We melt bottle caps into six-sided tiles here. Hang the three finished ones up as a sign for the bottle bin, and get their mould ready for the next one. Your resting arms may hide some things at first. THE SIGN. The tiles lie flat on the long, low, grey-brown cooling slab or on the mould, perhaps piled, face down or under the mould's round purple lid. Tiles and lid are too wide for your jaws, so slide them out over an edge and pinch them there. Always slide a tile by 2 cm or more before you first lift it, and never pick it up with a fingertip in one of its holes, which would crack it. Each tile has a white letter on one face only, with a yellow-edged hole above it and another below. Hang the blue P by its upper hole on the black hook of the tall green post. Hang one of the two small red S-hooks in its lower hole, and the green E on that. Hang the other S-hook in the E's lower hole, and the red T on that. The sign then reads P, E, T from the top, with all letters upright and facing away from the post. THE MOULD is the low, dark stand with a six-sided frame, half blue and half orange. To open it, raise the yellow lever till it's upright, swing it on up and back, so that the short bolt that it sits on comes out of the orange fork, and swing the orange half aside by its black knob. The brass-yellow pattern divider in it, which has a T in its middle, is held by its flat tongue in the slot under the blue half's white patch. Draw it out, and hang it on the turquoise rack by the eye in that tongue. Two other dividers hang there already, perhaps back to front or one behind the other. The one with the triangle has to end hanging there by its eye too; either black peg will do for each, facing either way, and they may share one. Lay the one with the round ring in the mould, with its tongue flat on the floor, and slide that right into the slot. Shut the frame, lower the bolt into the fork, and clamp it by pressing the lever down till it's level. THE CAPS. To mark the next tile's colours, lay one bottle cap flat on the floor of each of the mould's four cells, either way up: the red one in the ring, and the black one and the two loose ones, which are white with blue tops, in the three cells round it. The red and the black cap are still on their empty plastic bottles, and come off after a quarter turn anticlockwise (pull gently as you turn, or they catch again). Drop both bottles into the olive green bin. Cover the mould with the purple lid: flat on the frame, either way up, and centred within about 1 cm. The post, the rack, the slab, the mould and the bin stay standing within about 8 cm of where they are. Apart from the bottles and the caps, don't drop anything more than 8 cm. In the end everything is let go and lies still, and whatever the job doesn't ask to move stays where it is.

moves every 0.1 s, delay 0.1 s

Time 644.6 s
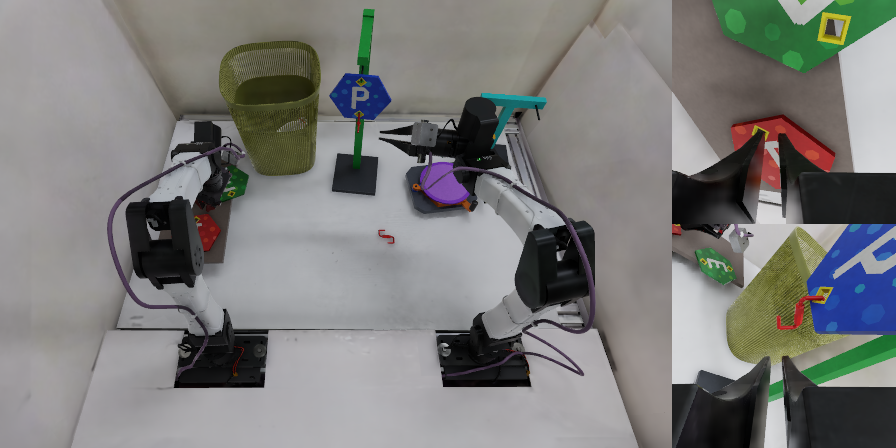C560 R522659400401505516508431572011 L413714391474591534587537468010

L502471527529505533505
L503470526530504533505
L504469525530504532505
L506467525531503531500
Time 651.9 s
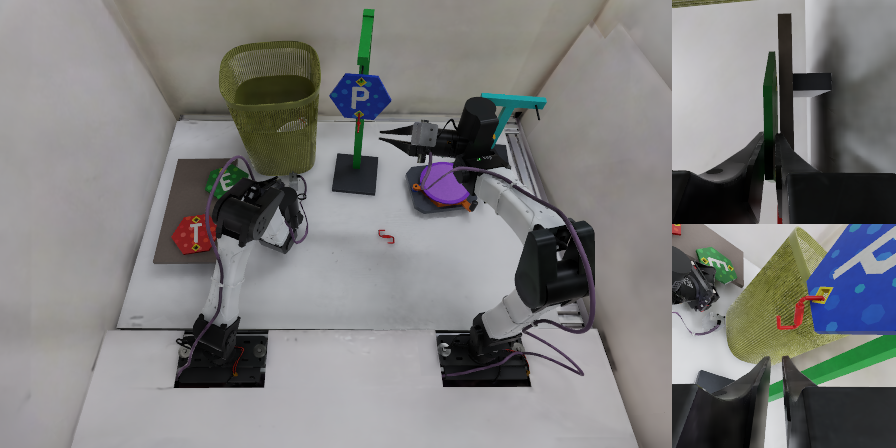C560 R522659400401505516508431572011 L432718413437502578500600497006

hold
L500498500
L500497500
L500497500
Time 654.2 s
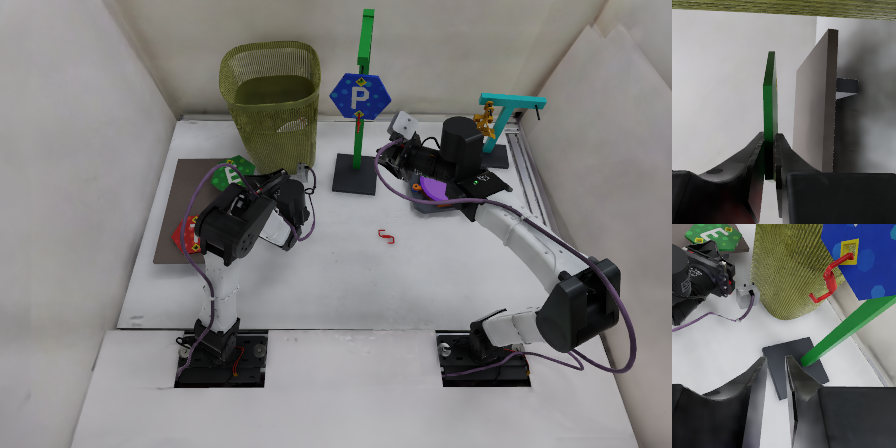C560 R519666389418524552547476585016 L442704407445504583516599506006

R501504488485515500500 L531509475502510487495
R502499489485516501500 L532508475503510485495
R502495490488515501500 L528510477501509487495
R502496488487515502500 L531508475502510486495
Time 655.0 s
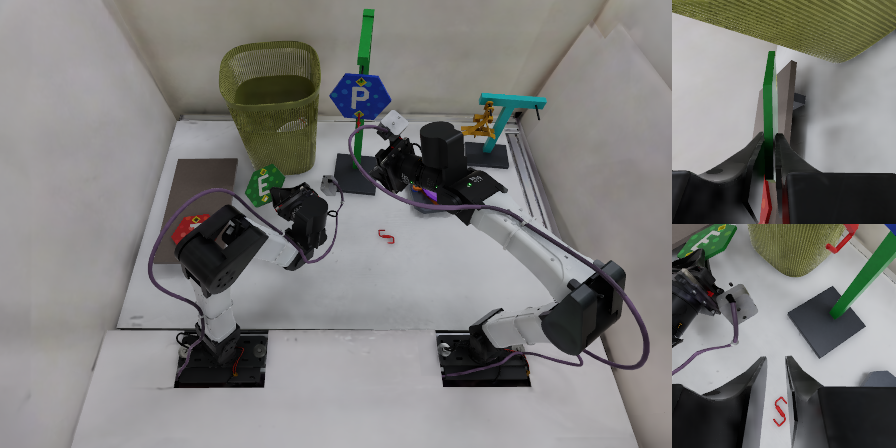C560 R518669383433541562567498574018 L461700395467508594547588509006

R502503490487515501500 L525509476501508488495
R501505490485515500500 L528508475502509487495
R501509490483517500500 L528509474502510486495
R500509491485514499500 L522511477501508489495
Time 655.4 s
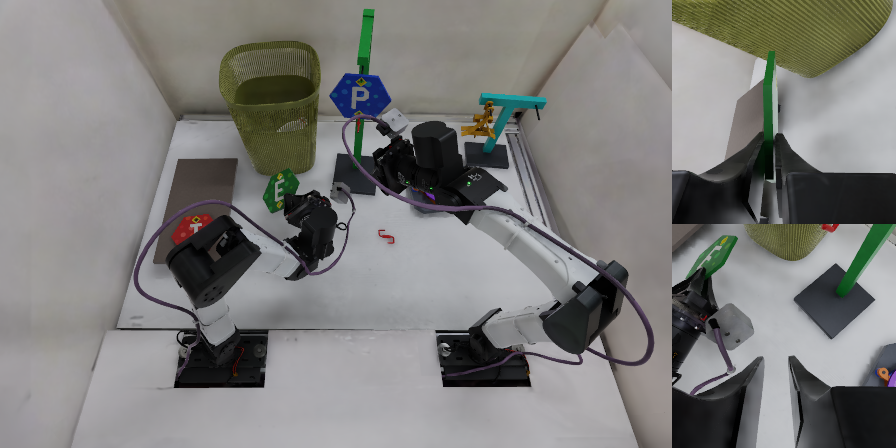C560 R518669380440548564576508565021 L471698388478507597561579508006

R500509489484515500500 L525509475501509487495
R502510487483517499500 L528507475501510485495
R502507490486515499500 L522509478500508489495
R501508488485515499505 L526509475501510488495
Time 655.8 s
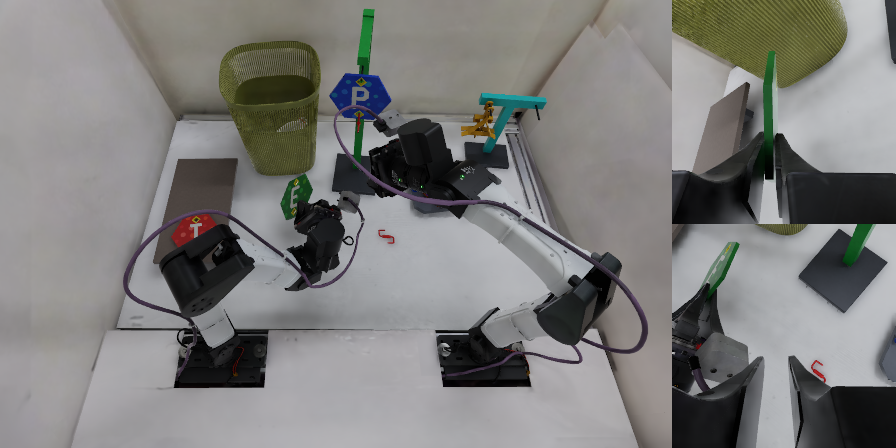C560 R517671376448558563583517553021 L480696381490506599574567503006

R502510487484516499505 L527510475501510487495
R502508489487514499500 L522511478501509489495
R501509487485515499500 L526507477502510486495
R502510486484516499500 L528504477503510483495
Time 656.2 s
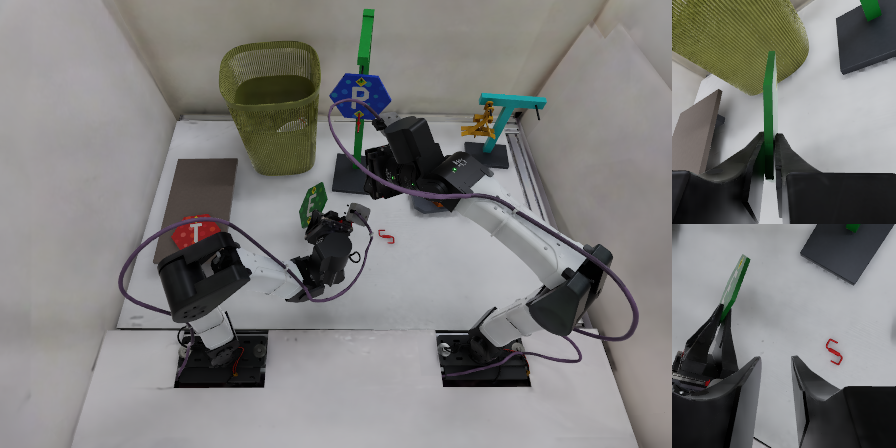C560 R516672374454565561588523541026 L487697376499506600580559497006

R502508489487514498500 L524504480503509486495
R501511487485515498500 L528503477503510484495
R502513486484516498500 L530503476503511483495
R501511488487514498500 L525506480503509486495
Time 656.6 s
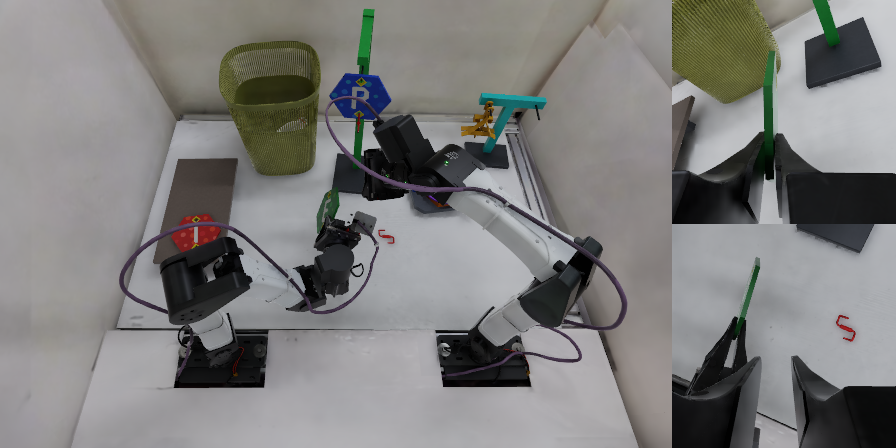C560 R515674370462574555593529524026 L496694369510501599590544490006

R501514487486514498512 L527508478503510486495
R501515487486513497512 L525511481503510487495
R500514489487513498509 L526511480502510488495
R498516489486514498509 L518510485502508492495
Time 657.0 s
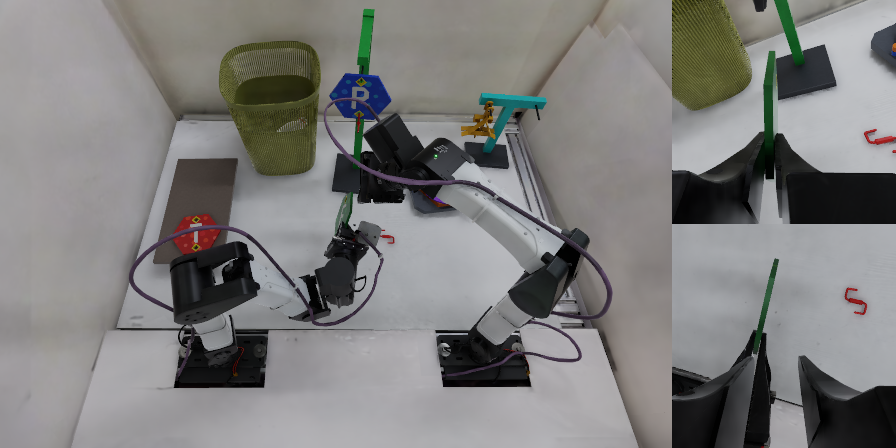C560 R514678368468581549595531509037 L504693364519495598594530484006

R498518487485514498508 L510510490501505496495
R498517487486513498506 L505510495500503499495
R499513489490509498500 L503513496500503502495
R499511488491507498500 L503514496499503503495
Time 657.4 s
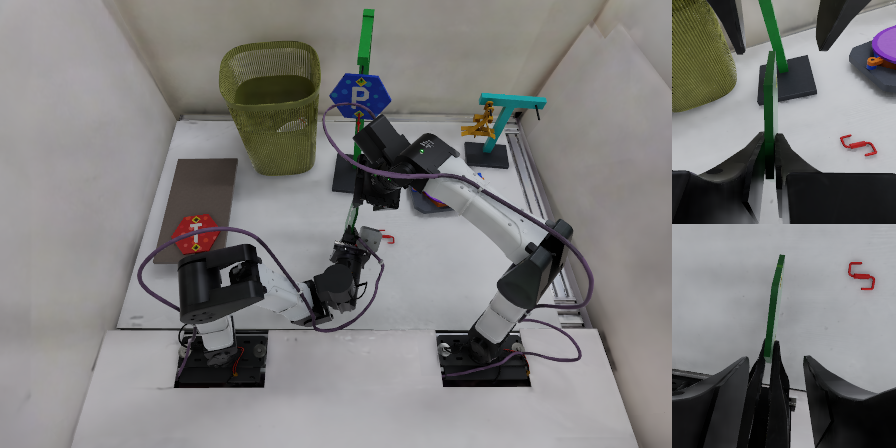C560 R514682366475587542595531493045 L506692362520493598596524482006

R498508489492506499500 L503514496499503503495
R496509489492506499500 L503514496499503504495
R496511489491506499500 L502511497500503503495
R496511489491506499500 L502506498
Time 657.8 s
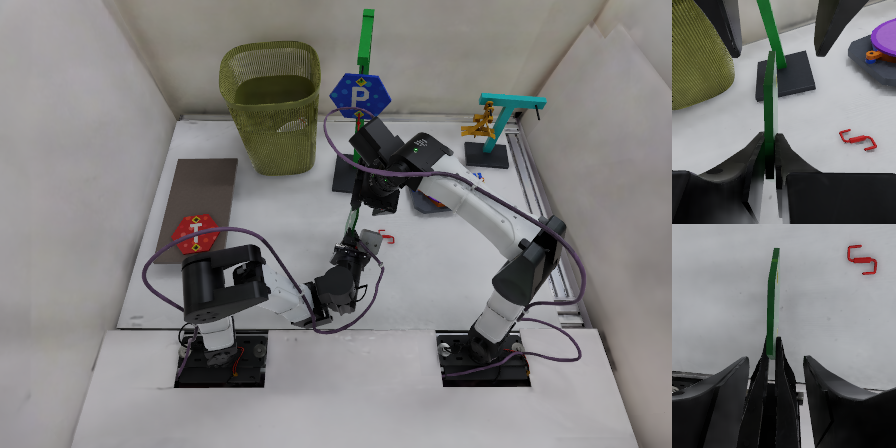C560 R513684365478590539594530485045 L506696361522494597595526481006

R496509489491505499500
R497506490493503499500 L501498500
R499504491495501499500 L501497500
R500502492497500499500
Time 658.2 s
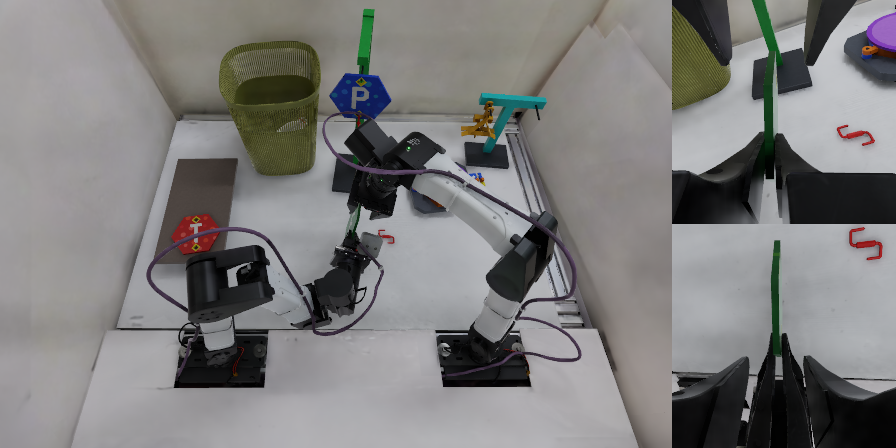C560 R512686364479591535593529479045 L506696361523494597594525479006

R500502492
R501502493
R501502493
R501502493
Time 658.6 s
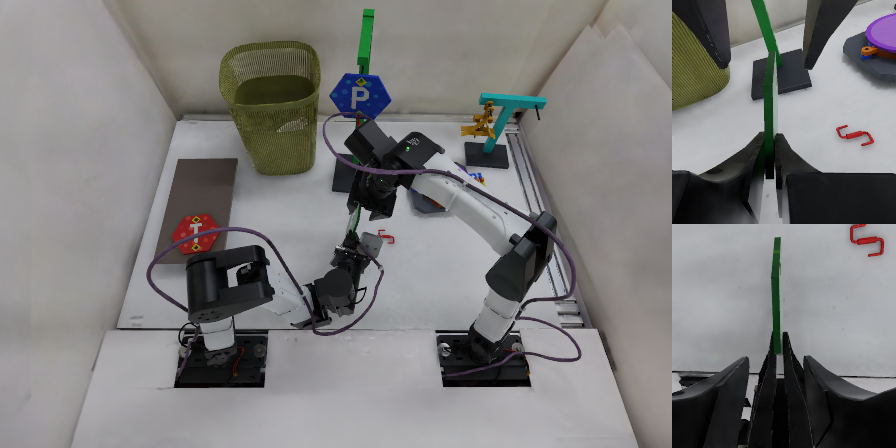C560 R512686364479592534593529478045 L506696361523494597594526479006

R501501494
R501501496
R501501498
hold
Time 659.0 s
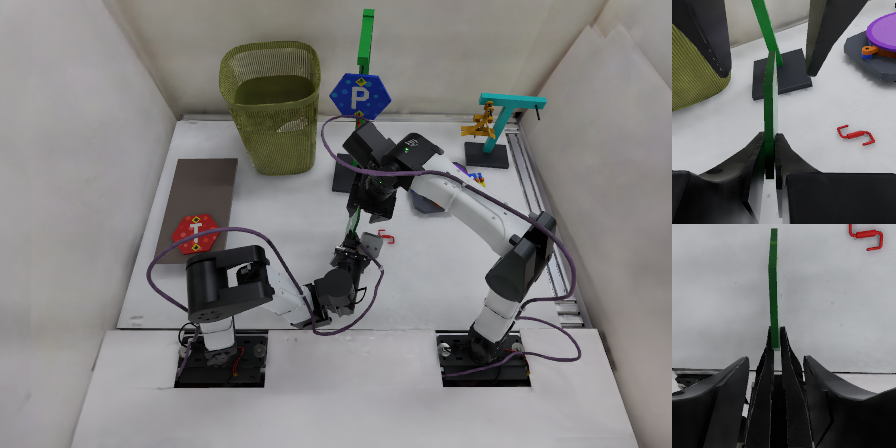C560 R512687362480592533593528478045 L506696361523494597594526479006

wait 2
R499503501
R497506502
R496511504
R495516506
R494517508
R493516509
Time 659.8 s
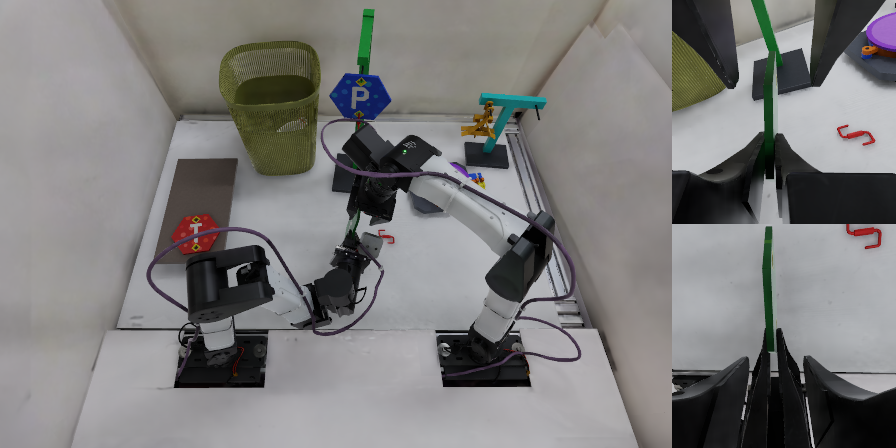C560 R512690362481593531594527478045 L506696361523494597594526479006

R492513510
R493513510
R493514510
R494514510
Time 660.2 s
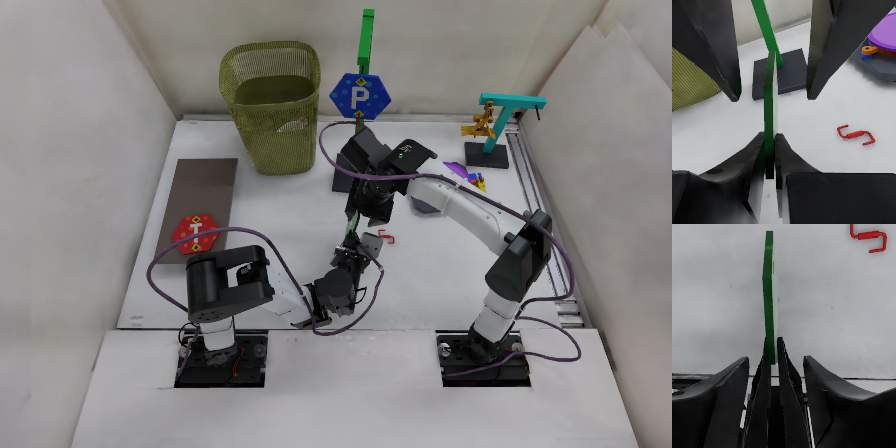C560 R511692363480593532594527478045 L506696361523494597594526479006

R494513510
R495510509
R497508508
R497506507
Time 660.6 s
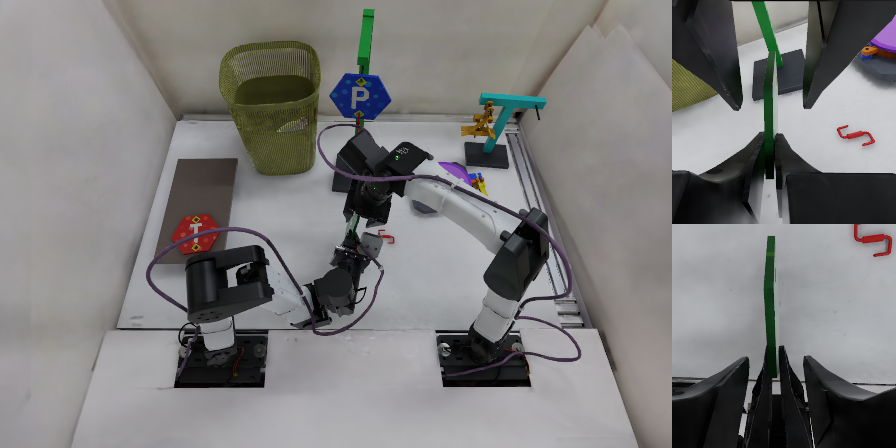C560 R510694364480593532594528478045 L506696361523494597594526479006

R498506506
R498505506
R498506506
R499505505
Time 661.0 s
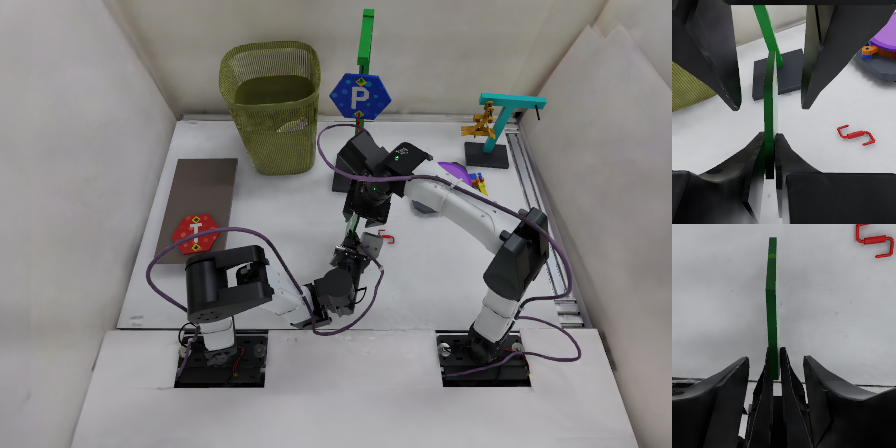C560 R510694364480592532593528478045 L506696361523494597594526479006

R499504504
R500502502
hold
hold
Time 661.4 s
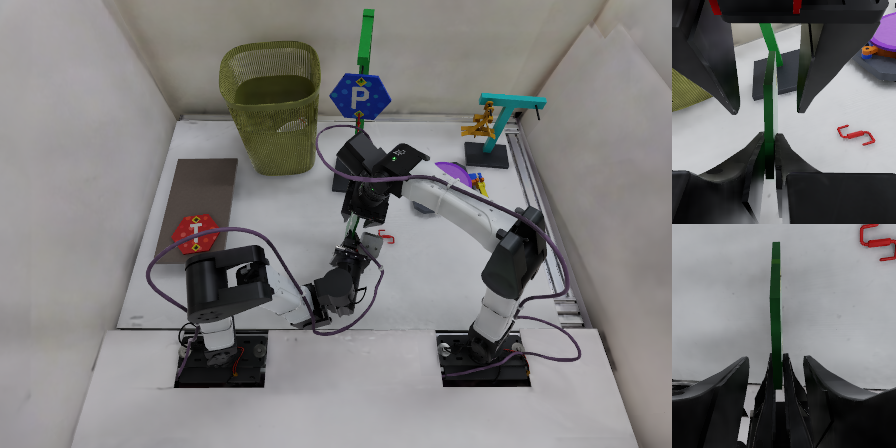C560 R509696365479592532593528478045 L506696361523494597594526479006

hold
hold
R501499500500500499460
R501499500500501499460
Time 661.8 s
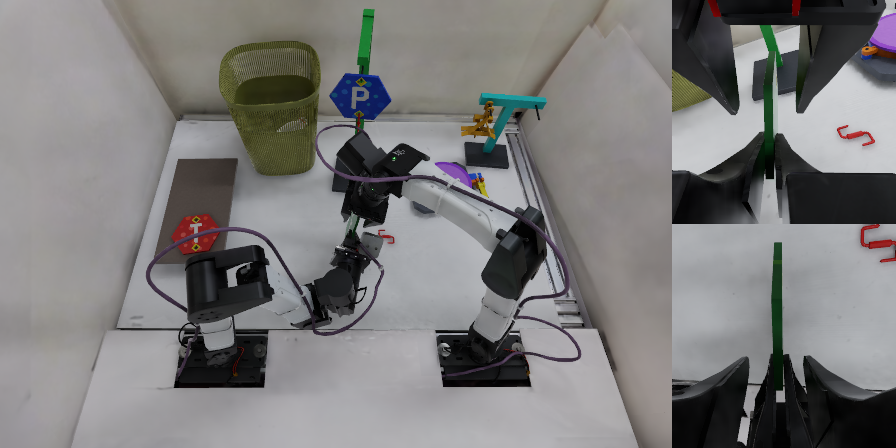C560 R509696365479592532594528479039 L506696361523494597594526479006

R501499500500501500467
R500499500500501500495
R500499500500501500495
R500499500500501500495
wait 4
L500500500500500500518
L500501500500500500518
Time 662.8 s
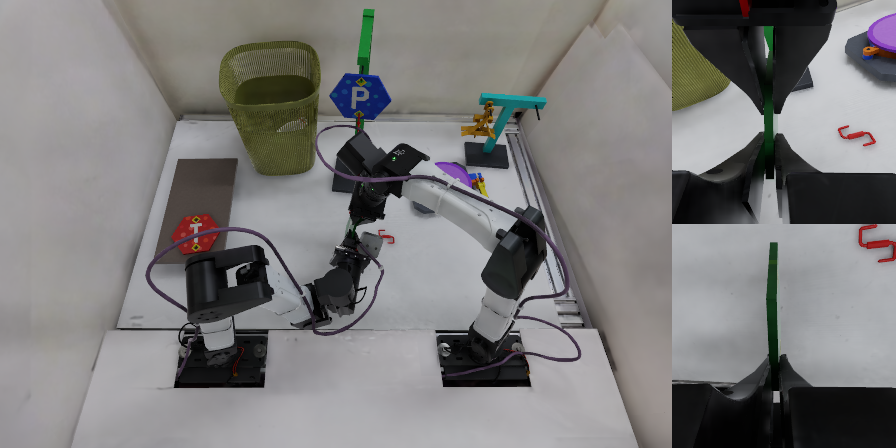C560 R509696365480592532594528479006 L506696361523494597594526480006

L500500500500500500516
hold
R500498501
R500498501
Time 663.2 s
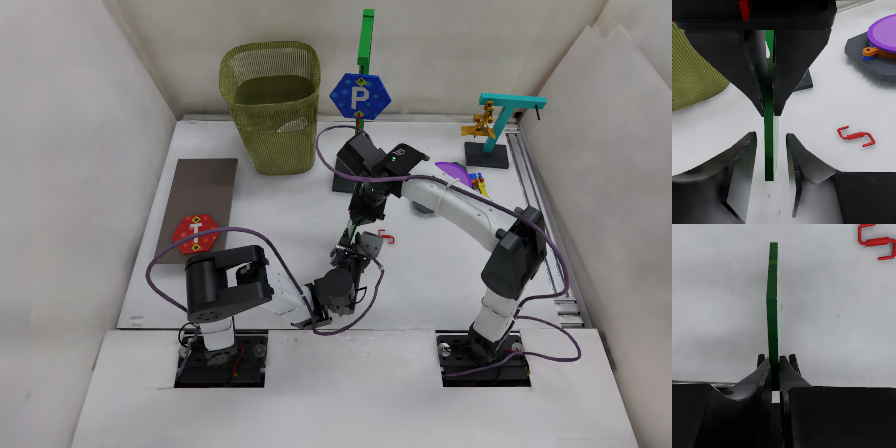C560 R509696364480593532594527478006 L506696361523494597594526480022

R500498501
R499498501
R499498501
R499499501 L498501488
R500500501 L495502477
L485498470
L472494470
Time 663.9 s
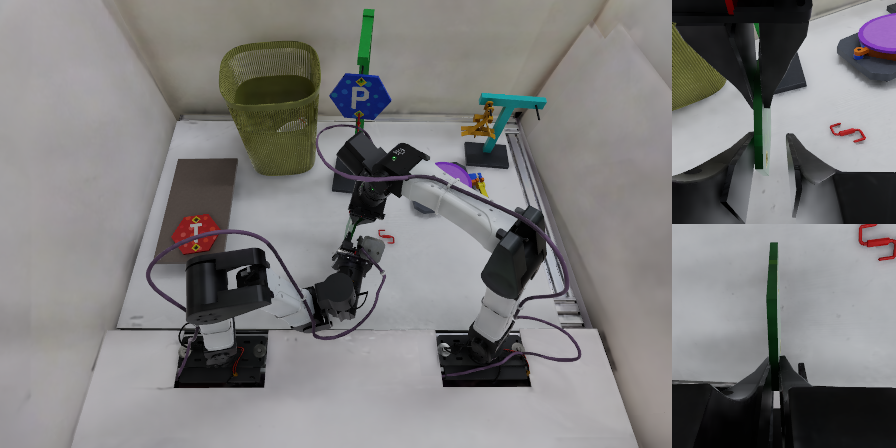C560 R510696364481593532594527478006 L508695356526493596594525477022

R499499503 L463490480499497502494
R499499503 L460488489498495502494
R499496504505496504495 L460492496498495504492
R500492505508492506495 L461499497497496508500
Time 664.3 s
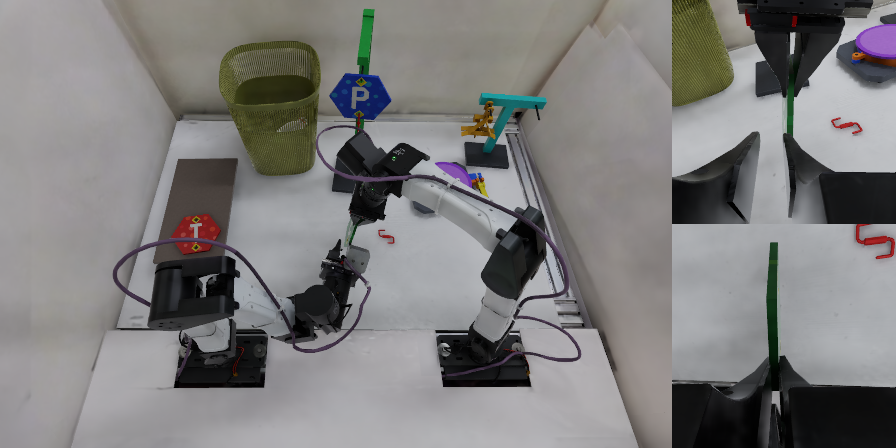C560 R510696364481593532594527478006 L500688351525491596595520477017

R501489506511489509495 L463509499495498510495
R504484505512487511495 L465514501493498511500
R502478505514485514495 L466519504492499512500
R499476505514483515495 L467525507491499514500
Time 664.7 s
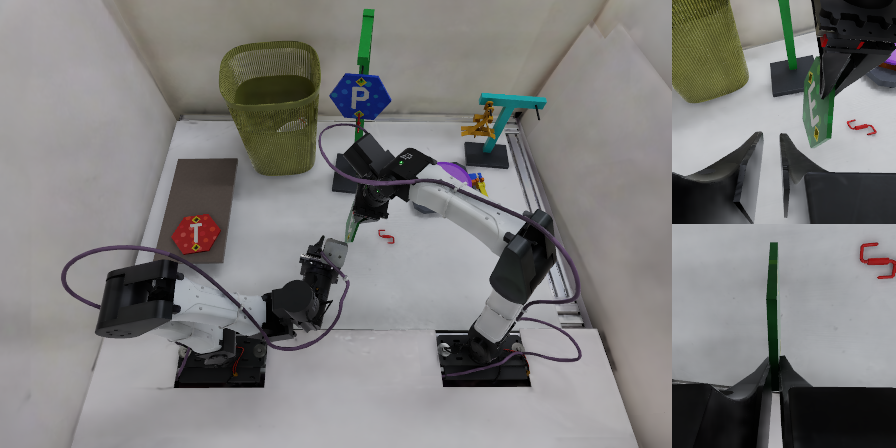C560 R511695367472588538593534489006 L489682350524494597596516477012

R498478504514482515495 L466531509489500516500
R496479504515481515495 L465533509487502516500
R496478504516479516495 L462535511484503516500
R496476505518477518495 L459535513482503515500
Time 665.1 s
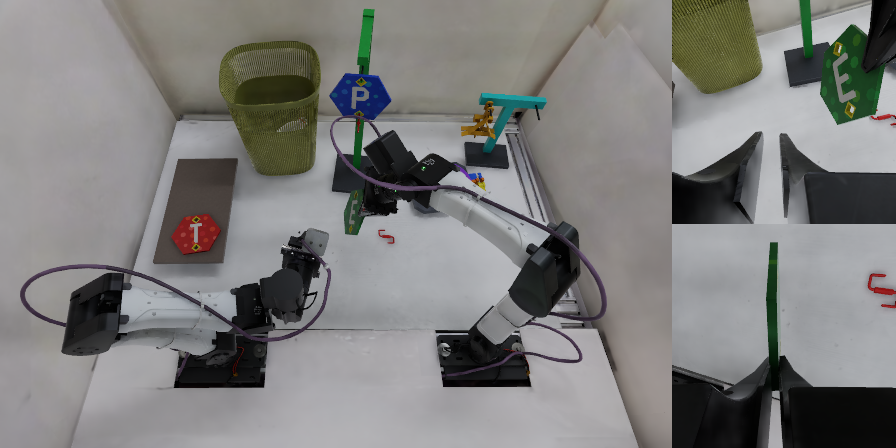C560 R513691369458580543590544506006 L479683354524503597595520476012

R495472506519476519495 L459536513480504515500
R495471505520475519495 L461534512479505514500
R493469504521474520495 L463531510478506513500
R492470502521474520495 L465529509478507512500
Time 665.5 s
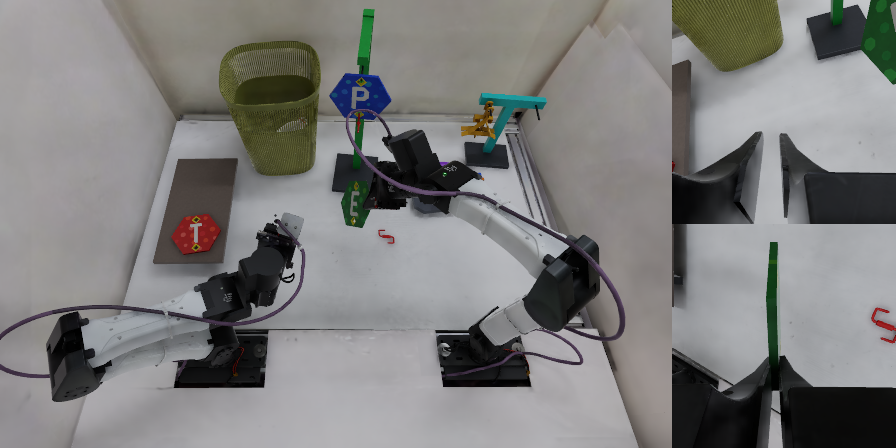C560 R515687372441567546581553527006 L464688360521518596594523475012

R492469501522473520495 L468528508478508511500
R492468501522473520495 L471526506479509510500
R493466500523473520495 L474522506480510509495
R494466498523473520495 L475519506481511507495
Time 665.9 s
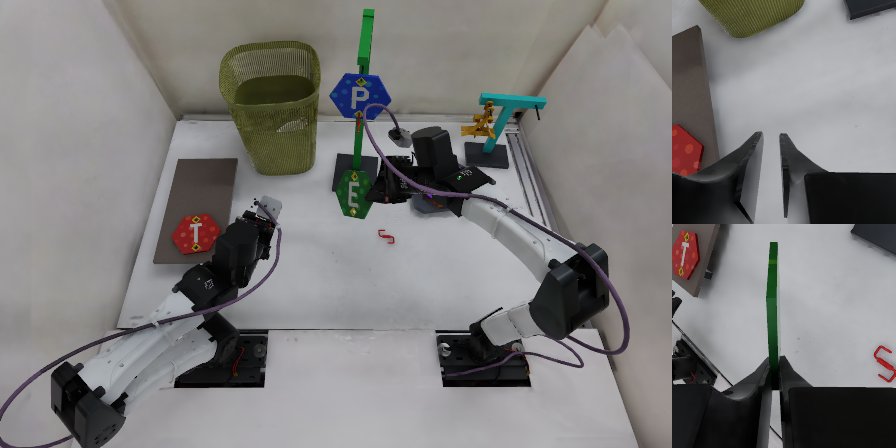C560 R515684375427553543568558545006 L452692365519535592593525472011

R495466496524472520495 L473519509481511507500
R495465494524472520495 L470520510480511507500
R494470491520477516495 L483516506485511505500
R494472491520477515495 L483514507485511504500
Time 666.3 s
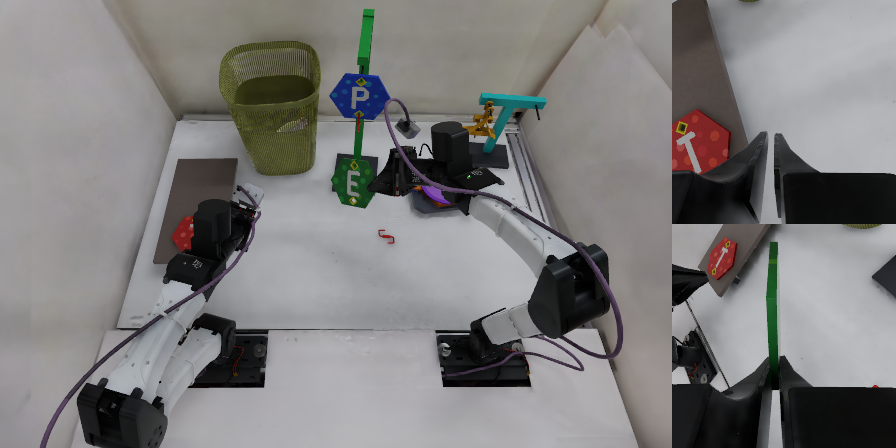C560 R516677379412532536548557567006 L438697370516553583591525466004

R495476491519476515495 L480513508485511504500
R497482491515480512495 L481508507489508503500
R500485494515480512495 L474510510488506504496
R500486493516478512495 L474515508485508504500
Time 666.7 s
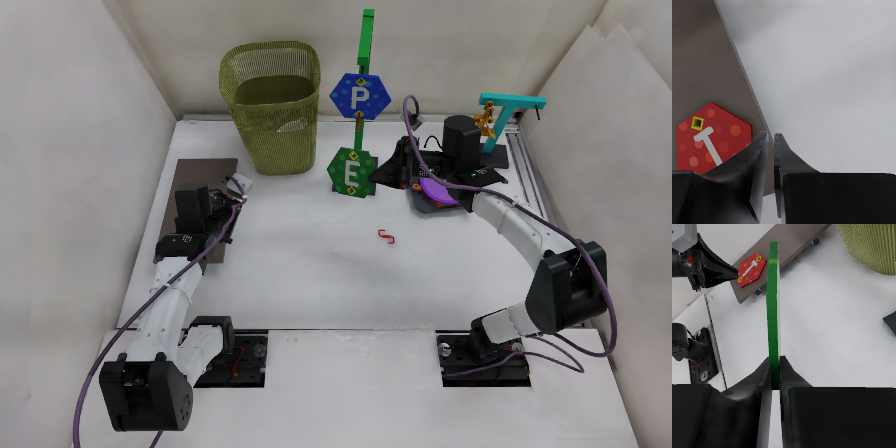C560 R516671380406518527533551579006 L432700373519563575588523459001

R500489492513481510495 L479509506488507503500
R501492498511484508495 L473508509488505504500
R501493502509486507495 L473514506486506504500
R502493510507489505495 L466513509484506504500
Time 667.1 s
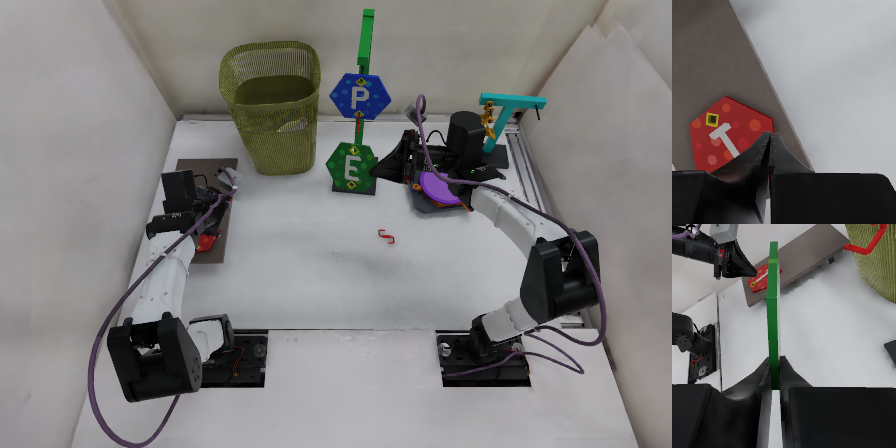C560 R516669383402509518520545587006 L425702376519572567586521453000

R503492518505491504495 L459514511483504504500
R504489521505493503495 L461516509482505504500
R503488521505493503495 L464516506482506503500
R503491510504494502495 L465516505482505503500
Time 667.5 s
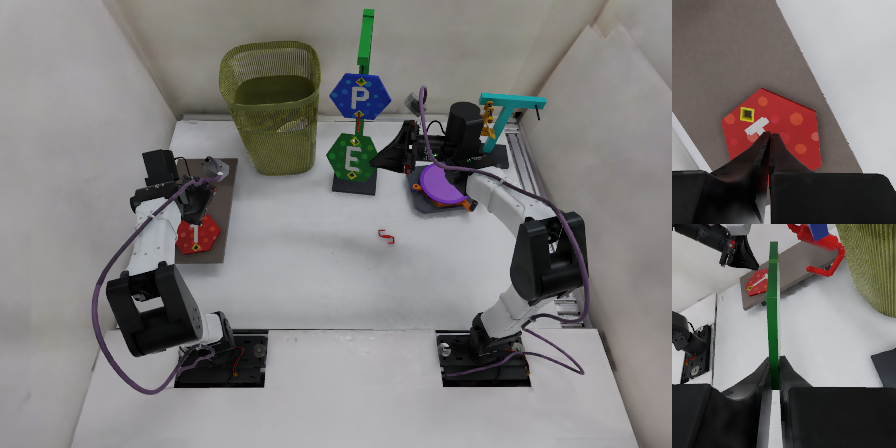C560 R517669392401506516517544588006 L411704383515582556584519449000

R502494501503494502495 L465516504481505503500
R501494493502494501495 L466517502481504503500
R500493491503494501495 L465517500481503504500
R500494492503494501495 L465517497481502504500
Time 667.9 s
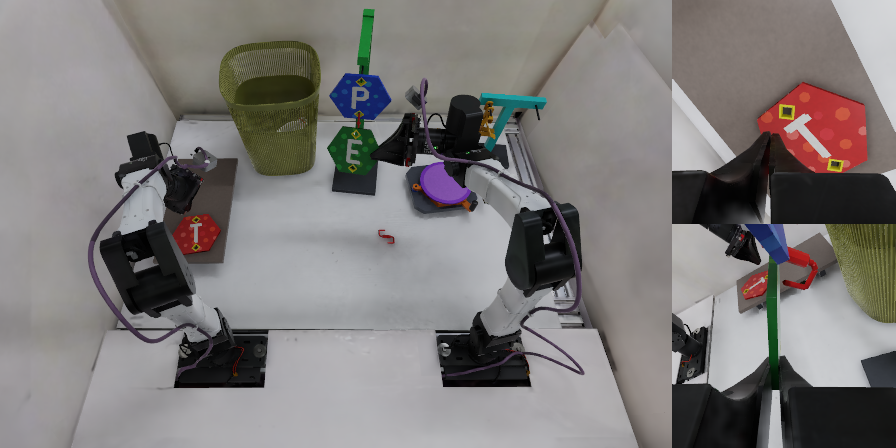C560 R517669394401506515516544588006 L401707388514589544582514445000

R500495492502495501495 L466516496481502504500
R500496492502495501495 L476514493485502503500
R501497495501497501495 L479514491485502502500
R501497497 L482514489486501501500
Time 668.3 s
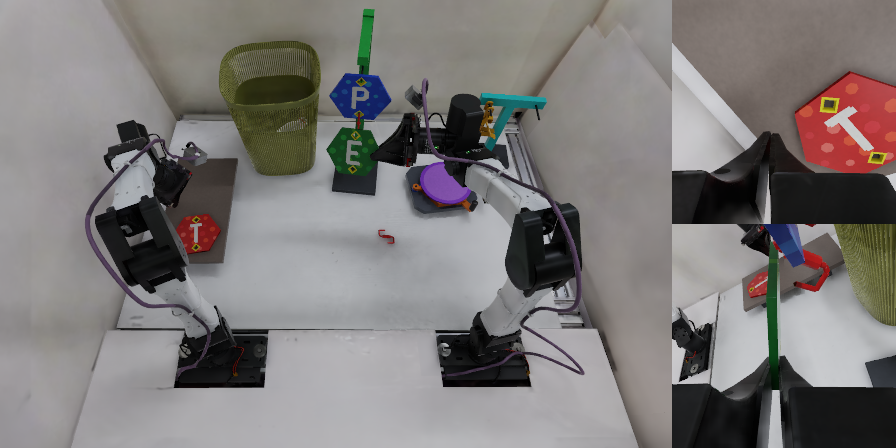C560 R517668392401505511512543589006 L393709391511593535580512442000

R501498499 L480512492486501501500
R501498500 L484513491488500501500
L487513488489500501500
L489511488489500500500
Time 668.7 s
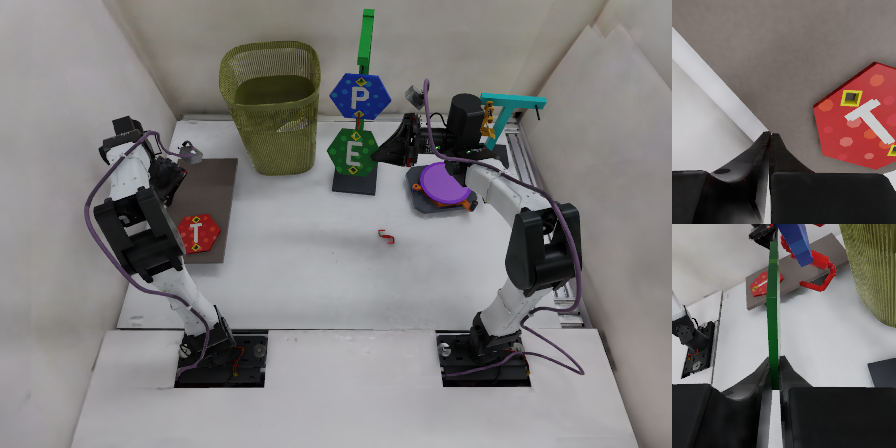C560 R517668392401504510511543590006 L389710392510595529580510441000

L488510490490500500500
L487511492490500500500
L488513490490500500500
L488513490489500500500
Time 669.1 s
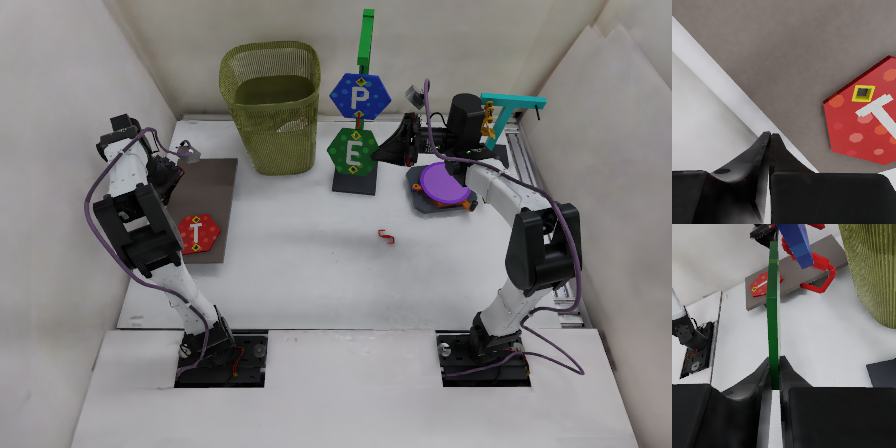C560 R517668392401504510511542590006 L386710393509596526579509440000

L490511489490500500500
L492511488491500500500
L495510487492499499500
L496510487493499499500
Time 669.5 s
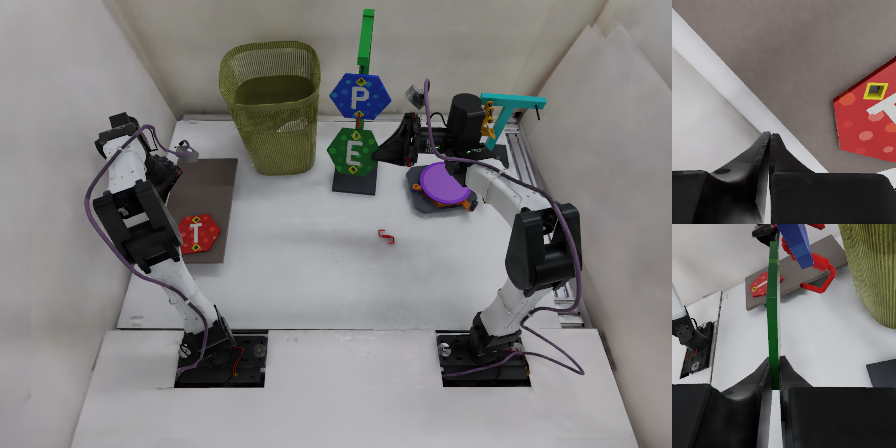C560 R517668392401504510511542590006 L385711394508597524579508439000

L496510488493499499500
L496510489494499499500
L497509490494499499500
L499506493496500499500
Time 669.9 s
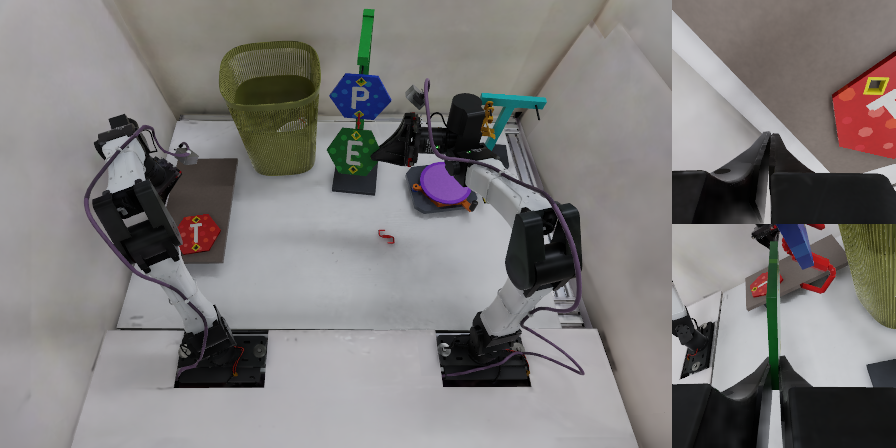C560 R517667392401504510511542590006 L384713392508598520580506440000

L500502496
hold
hold
hold
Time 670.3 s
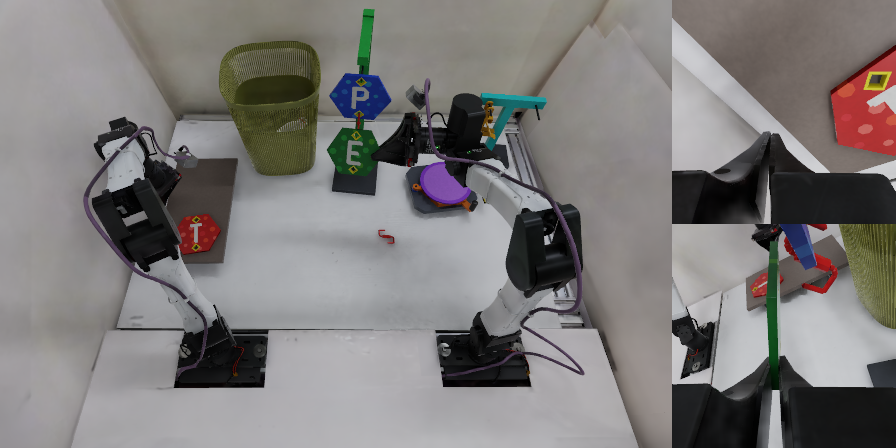C560 R517667392401504510511542590006 L384714391509598518579504439000

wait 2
R501502503
R501503506501499500495
R501503506
R501504508
R501505510
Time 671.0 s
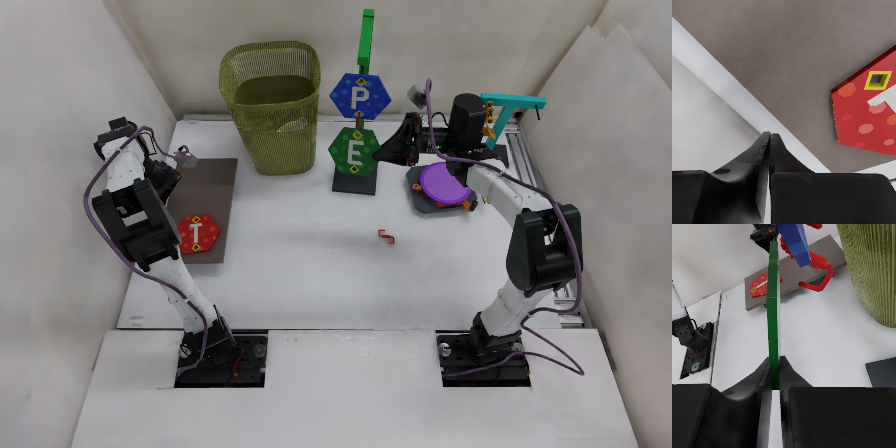C560 R518667392401504511512542590006 L383713391508598518579504439000

R501505509
R500505509
R498503507
R497502506502497501495
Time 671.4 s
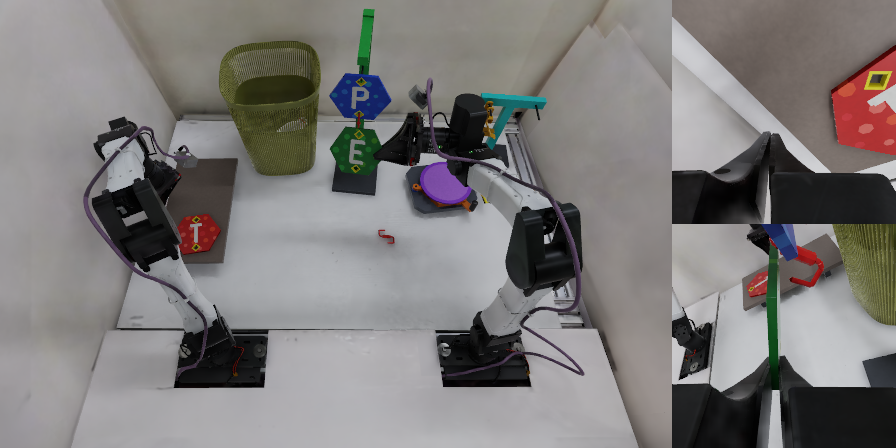C560 R519668393401505512513543589006 L383713391508598518579504439000

R497501506502497501495
R497501505502497501495
R498502504
hold
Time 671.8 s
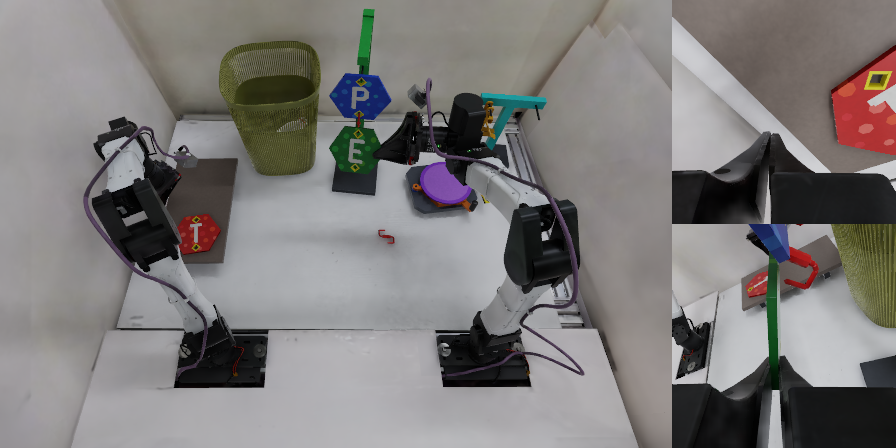C560 R518669395401504510511542590006 L383713391508598518579504439000

R499498500
R500497499
R500499500
hold
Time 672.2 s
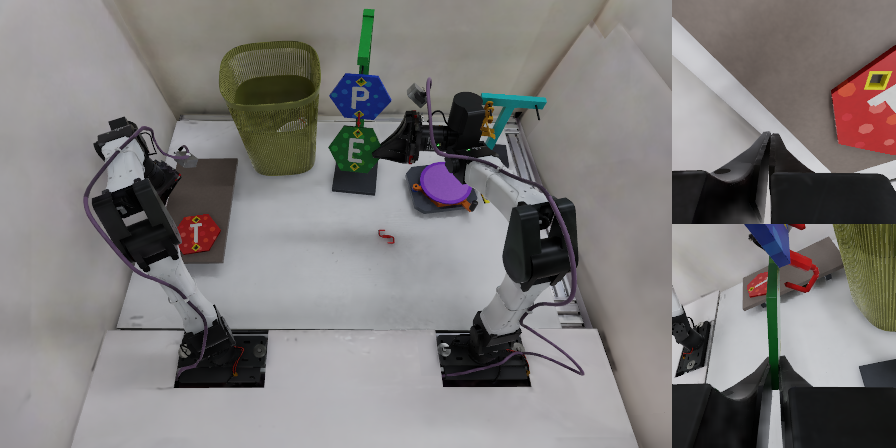C560 R518668395400503509509541591006 L383713391508598518579504439000

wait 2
R501501501499498499495
R501502501499495499495
R501502501499495499495
R502505499498496499495
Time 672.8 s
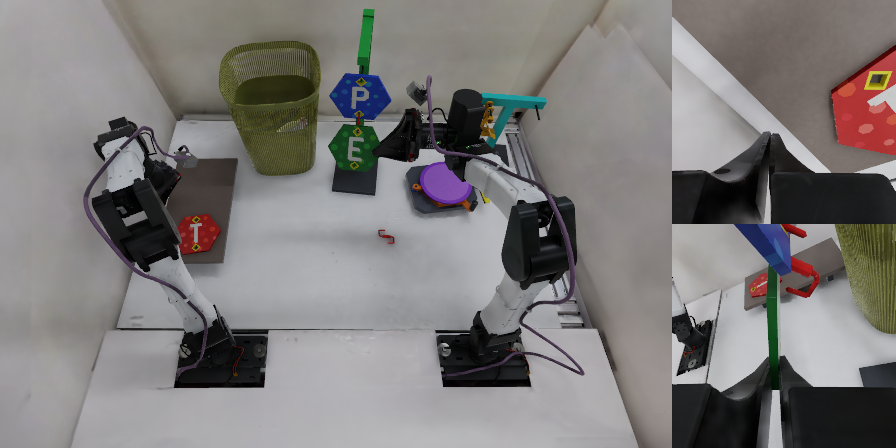C560 R518667396400503506507540591006 L383713391508598518579504439000

R502507499498498499495
R502505501
R501504504
R501504505
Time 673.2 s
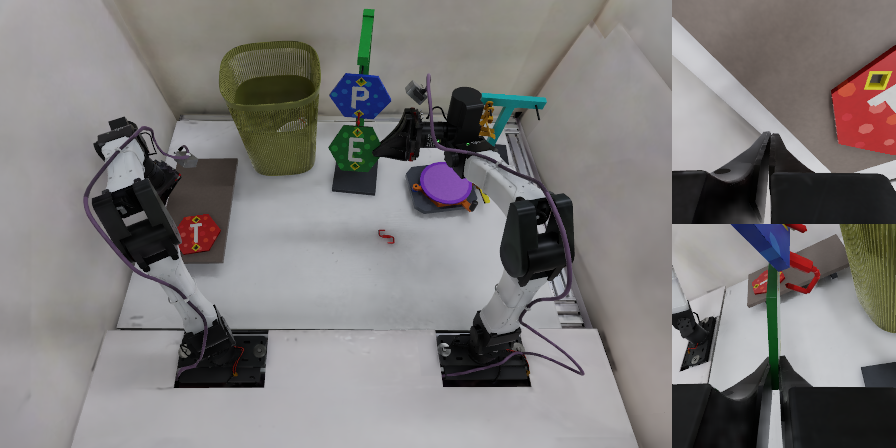C560 R518668396400503505506541591006 L383713391508598518579504439000

R501505505
R502505504
R502505503
R502504501
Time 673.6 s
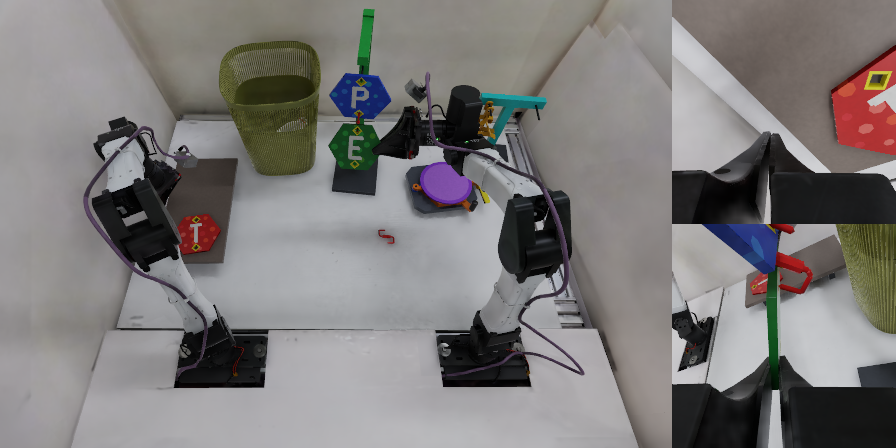C560 R519669398400503505506541591006 L383713391508598518579504439000

R501503500
R501503499
R501503499
R501503499
R501503499
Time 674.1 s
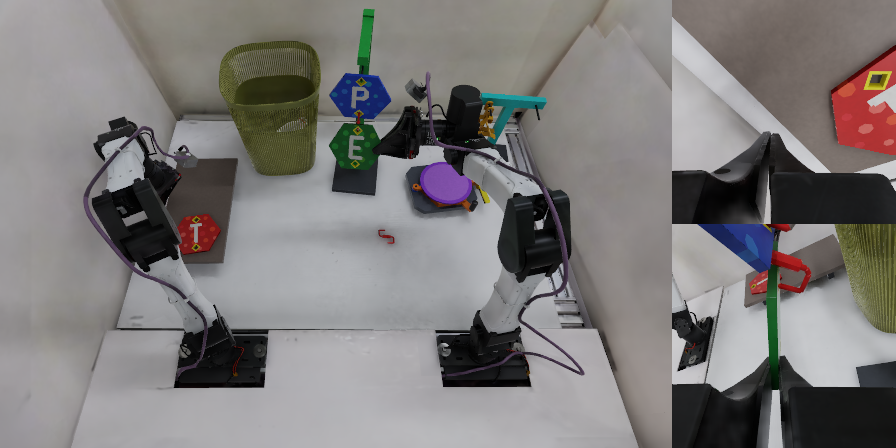C560 R519669398400504504506541591006 L384713391509598518579504439000

R500502500
hold
hold
hold
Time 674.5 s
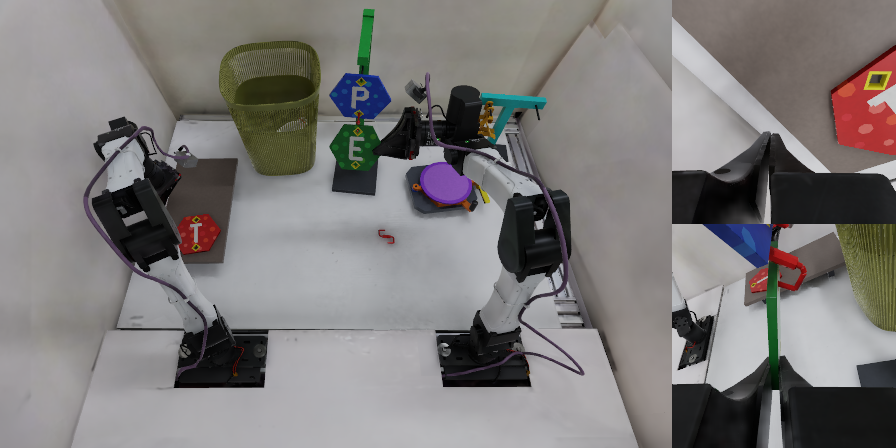C560 R519670398400504504506542591006 L384713391509598518579504439000

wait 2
R500501501
R501504503
R501505505501500500495
R501504506503500500495
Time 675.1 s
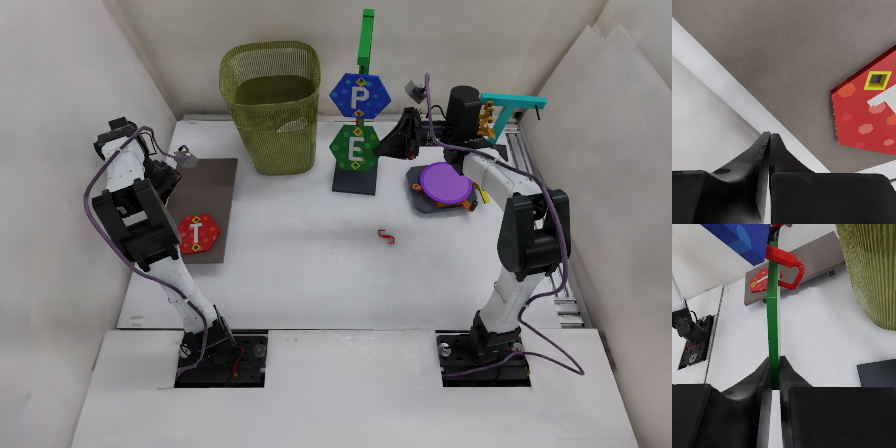C560 R519670398400504504506542590006 L384713391509598518579504439000

R501502506504500500495
R501501506506500500495
R501500506510500500495
R501501507513500500495
